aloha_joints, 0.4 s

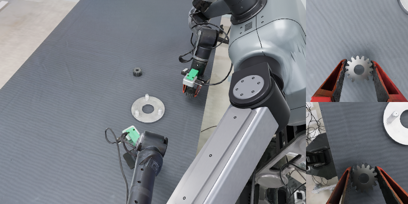R joints -8 138 -20 -62 -91 32, 153 -101 66, 12 40 -91, 96 -27 1, 42. L joints -4 114 -32 56 67 -47, 276 234 58, 31 -28 -91, -66 -75 1, 42. Camera 122 614 829, 17 -62 -77, -97 -26 0
[-0.077, 1.991, -0.566, 0.980, 1.168, -0.826, 0.45, -0.145, 2.415, -0.358, -1.081, -1.589, 0.555, 0.45]

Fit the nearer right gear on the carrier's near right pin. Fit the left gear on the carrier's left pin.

[-0.083, 2.001, -0.571, 0.977, 1.166, -0.820, 0.21, -0.138, 2.406, -0.358, -1.079, -1.563, 0.549, 0.21]
